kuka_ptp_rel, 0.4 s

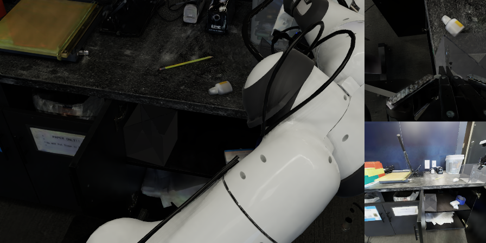R joints -48 51 48 -73 -8 109 85, 714 -104 516, 3 49 -87, 100 -9 -1, 4. Camera -192 -103 1228, 68 18 -71, 26 -97 0

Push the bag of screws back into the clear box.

PTP_REL {A1 0.02, A2 -0.31, A3 -0.24, A4 -0.49, A5 0.20, A6 0.39, A7 -0.06}
GRIP(15.9)
